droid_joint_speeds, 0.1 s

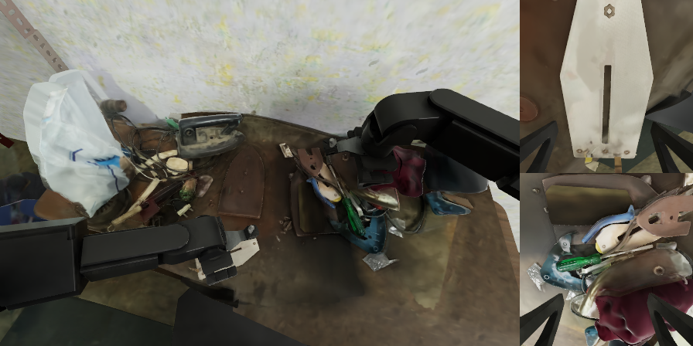R joints -44 42 61 -91 -52 48 83, 497 -212 172, 1 0 -100, 100 0 1, 85. L joints 27 -35 -85 100 33 4 -71, 333 123 20, 0 0 -100, -94 -35 0, 93. Torso joints 120. Base. Camera 219 23 633, 50 -1 -87, 0 -100 1

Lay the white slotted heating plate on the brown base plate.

[0.00, 0.00, 0.00, 0.00, 0.00, 0.00, 0.00, 0.16, 0.09, 0.00, -0.18, -0.01, 0.01, 0.06, 0.08, 0.07, 0.000, 0.000, 0.000, 0.00]
